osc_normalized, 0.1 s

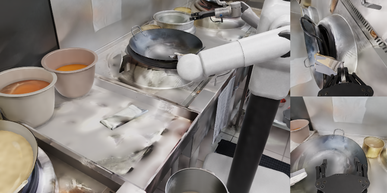R 489 -480 347, 95 18 -24, 18 -98 -2, 72. L 375 -133 167, 43 -76 -49, -34 37 -86, 9. Camera 69 1132 875, 34 -75 -56, -91 -42 0

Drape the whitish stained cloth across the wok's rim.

[0.000, 0.000, 0.000, 0.000, 0.000, 0.000, -1.00, 0.016, -0.017, -0.038, 0.000, 0.000, 0.000, 1.00]
